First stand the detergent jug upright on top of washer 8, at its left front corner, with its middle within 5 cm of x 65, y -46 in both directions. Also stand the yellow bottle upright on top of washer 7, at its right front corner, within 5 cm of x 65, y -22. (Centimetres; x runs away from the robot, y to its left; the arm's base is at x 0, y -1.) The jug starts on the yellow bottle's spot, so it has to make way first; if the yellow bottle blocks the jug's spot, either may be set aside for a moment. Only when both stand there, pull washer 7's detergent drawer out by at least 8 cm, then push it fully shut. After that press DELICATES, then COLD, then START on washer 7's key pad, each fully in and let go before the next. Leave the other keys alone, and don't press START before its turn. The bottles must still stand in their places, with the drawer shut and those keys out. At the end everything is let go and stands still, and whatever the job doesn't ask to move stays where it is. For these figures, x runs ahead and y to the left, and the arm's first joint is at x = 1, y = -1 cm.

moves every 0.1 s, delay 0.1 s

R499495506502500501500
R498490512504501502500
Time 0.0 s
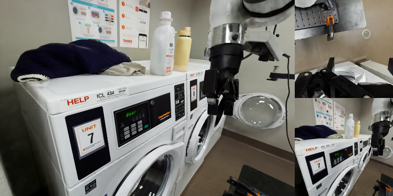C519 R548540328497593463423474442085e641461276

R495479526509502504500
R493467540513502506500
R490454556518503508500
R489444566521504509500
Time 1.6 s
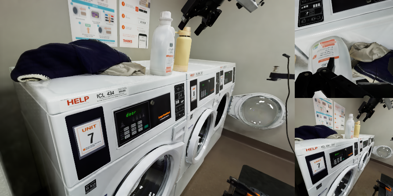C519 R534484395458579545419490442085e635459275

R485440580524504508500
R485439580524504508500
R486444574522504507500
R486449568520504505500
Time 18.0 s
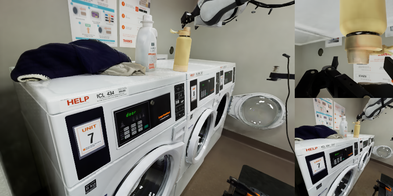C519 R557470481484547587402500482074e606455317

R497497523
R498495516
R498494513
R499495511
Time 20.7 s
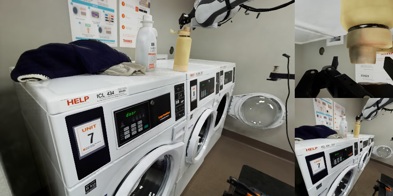C519 R556470488485546588401500483073e603457324

R500500499500500500460
R500500499500500500460
R499500499500500500460
R499500500500500500460
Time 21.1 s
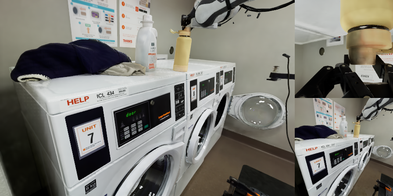C519 R556470487485546588401500483040e603457324

R500500500500500500460
R500500500500500500460
R500500500500500500460
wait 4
R500492500
R500485500
R500478500
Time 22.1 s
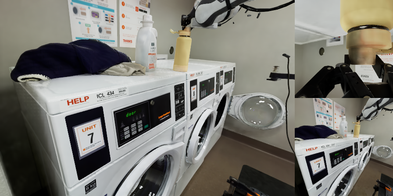C519 R556470487485546587401500483040e603457324

R500470501
R499470502
R499471504503500501490
R499472505504500501490
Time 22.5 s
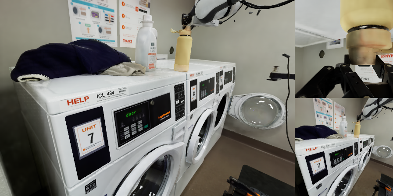C519 R556469486485549586401500483040e604457323

R499474506504500501490
R499475506504500501490
R499474506505500501490
R499477506504500501490
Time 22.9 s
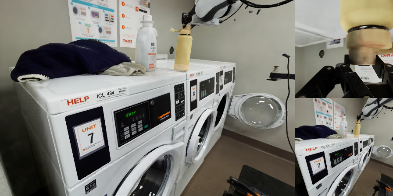C519 R556467486485548586401500483040e604457323

R499483505503500501490
R499491505
R499498505
R499502505
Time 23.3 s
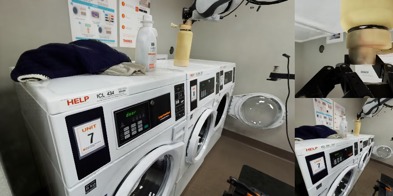C519 R556462486485546588401500483040e604457323

R500504504
R500502502
hold
R500498499
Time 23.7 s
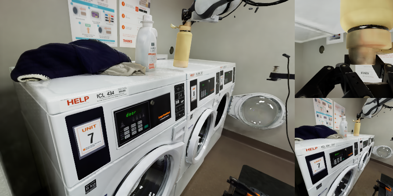C519 R556463488485546587401500483040e603457324

R500498499
hold
hold
hold
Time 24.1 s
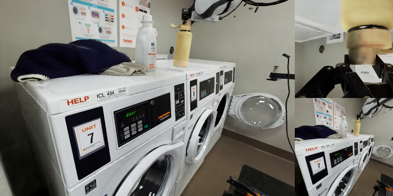C519 R556462488485546588401500483040e603457324

R497500494
R493500490500498500490
R484499479500496500490
R478499469500494500490
R469499455500491500490
R464501444500489500490
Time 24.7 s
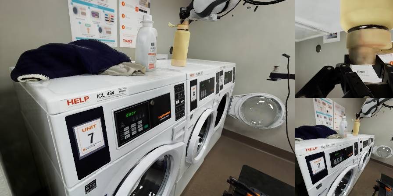C519 R551461485482545587402500480040e603457323

R461504436500487500490
R460505432499487500490
R461507430499487500490
R462507430499487500490
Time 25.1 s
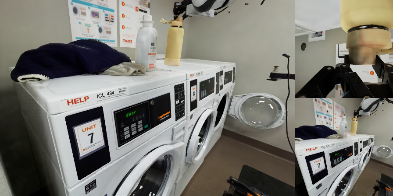C519 R537459471472545585405500468040e605454315

R465509434499488500490
R468511438499488500490
R479520452499491500490
R489528465499494500490
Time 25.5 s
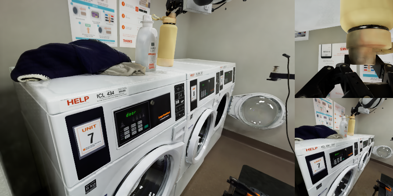C519 R525459454462545581410500457040e608453306

R498531478500497500490
R503530486
R505525490
R506520491
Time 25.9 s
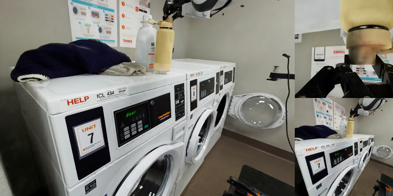C519 R522466450459546579411500454040e610453304

R506513491
R506508491
R505505491
R505504491
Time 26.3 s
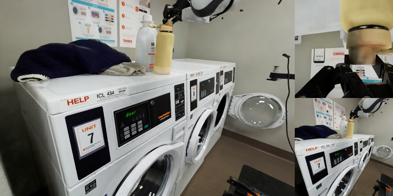C519 R522469450458546579412500453040e610453303

R505504491
R505505491
R505504491
R504503493
